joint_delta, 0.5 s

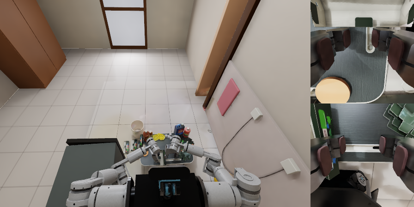R joints 139 -89 12 71 48 -86 -116, 440 -152 36, 0 0 -100, 1 -100 0, 83. L joints -111 -107 151 -65 -16 81 27, 434 -8 15, 0 -19 -98, -100 -1 0, 56. Camera -86 66 1549, 65 -3 -76, -3 -100 2

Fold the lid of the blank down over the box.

R506490499494503496502499 L500500500500500500500501
